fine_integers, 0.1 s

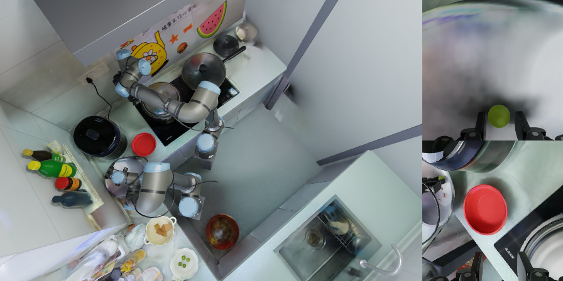R 483 -332 349, -6 47 -88, 11 -87 -47, 40. L 538 132 24, 33 -5 -94, -14 -99 0, 33. Camera -124 130 1582, 6 -26 -96, -97 -24 0
48311,-33233,34917,-26438,-1676,454,3964,53815,13177,2408,30642,-2156,5250,3334

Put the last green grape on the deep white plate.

48305,-33233,34939,-26431,-1673,464,4026,53825,13174,2436,30655,-2173,5267,3256
